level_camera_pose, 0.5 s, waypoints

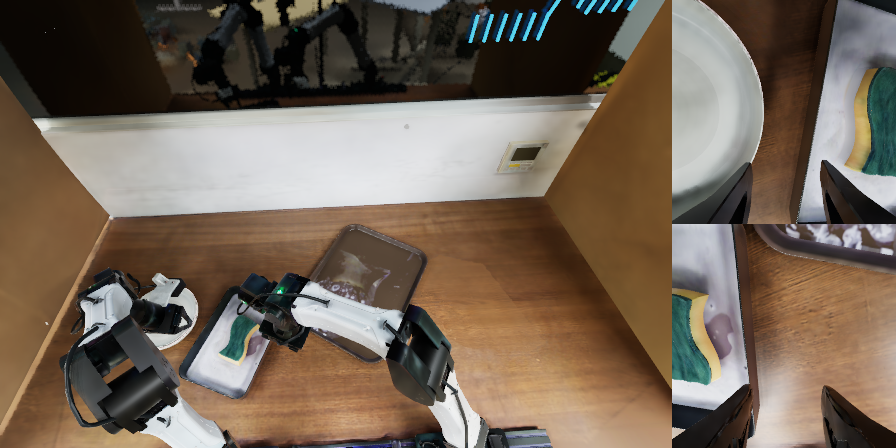R -129 775 299, -15 99 6, 93 16 -33, 41. L -398 793 346, 27 93 25, 96 -24 -15, 41. Camera 889, -1 76 65, 100 1 0
R468694325485599506593516467041 L400698336527593525596476485041

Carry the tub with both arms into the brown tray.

R456700327485599505593516467041 L408699337528593525593480469041
